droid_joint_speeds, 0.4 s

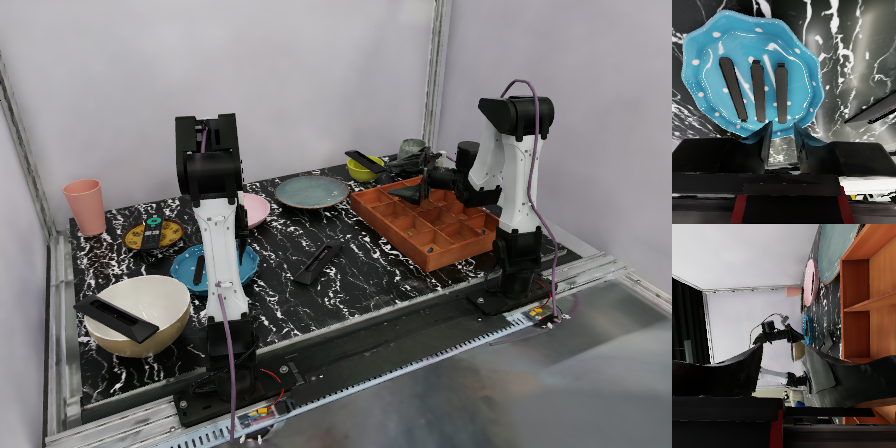R joints -12 103 25 77 -57 90, 353 -215 152, 70 71 -1, -1 0 -100, 66. L joints -16 107 76 -50 0 1, 332 213 55, 16 -5 -99, -28 -96 0, 31. Camera -633 421 705, 78 -37 -51, -44 -90 0

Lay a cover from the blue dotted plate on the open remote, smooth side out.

[0.00, 0.00, 0.00, 0.02, -0.02, 0.00, 0.21, 0.00, 0.02, 0.01, -0.01, 0.00, 0.00, 0.64]
